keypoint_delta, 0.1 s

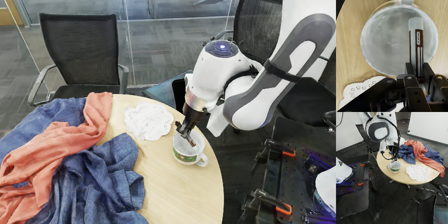R 68 570 469, -16 98 11, -61 -1 -80, 15. Camera 723, 1 71 71, 100 -1 0

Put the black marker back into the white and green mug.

R507495512487497495505498518
